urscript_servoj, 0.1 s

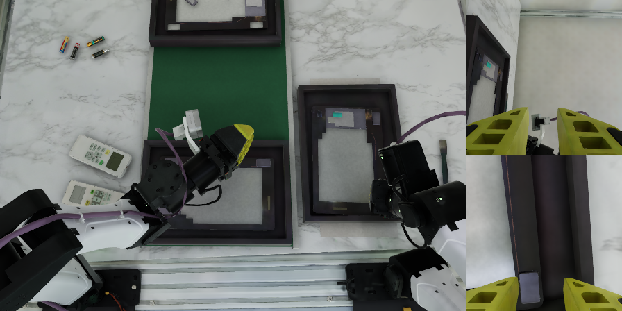R joints 17 50 29 -56 11 21, 159 -297 53, 27 -14 -95, -14 -98 10, 32. L joints -50 92 22 68 0 -90, 259 -18 166, 63 -78 -3, 2 -2 100, 20. Camera -1 -2 856, 30 2 -95, -2 -100 -3
servoj([0.2932, 0.8667, 0.5077, -0.9754, 0.1993, 0.3605]) # right
rq_move(166) # right
servoj([-0.8693, 1.6105, 0.3850, 1.1952, 0.0004, -1.5706]) # left
rq_move(201) # left

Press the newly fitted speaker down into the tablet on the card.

servoj([0.1003, 1.0669, 0.6084, -1.0639, -0.0067, 0.1082]) # right
rq_move(165) # right
rq_move(200) # left
